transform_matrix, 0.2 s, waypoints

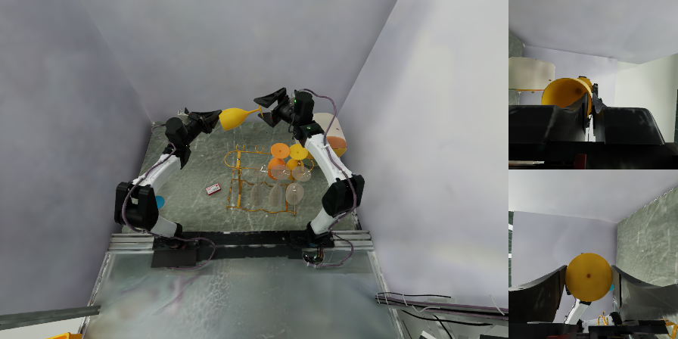R 443 -60 398, 74 66 -14, 4 -25 -97, 75. L 421 110 386, 79 -60 14, 4 28 96, 6. Camera -193 1 961, 52 -4 -85, -2 -100 4
right matrix: 0.674 0.043 0.738 0.443 -0.708 -0.251 0.661 -0.060 0.213 -0.967 -0.138 0.398; gripper: 0.075
left matrix: 0.614 0.043 0.788 0.421 0.749 0.281 -0.600 0.110 -0.247 0.959 0.141 0.386; gripper: 0.006

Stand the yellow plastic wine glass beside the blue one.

right matrix: 0.677 0.025 0.736 0.442 -0.709 -0.247 0.660 -0.059 0.199 -0.969 -0.149 0.395; gripper: 0.087
left matrix: 0.628 0.035 0.777 0.419 0.741 0.279 -0.611 0.107 -0.239 0.960 0.149 0.388; gripper: 0.000
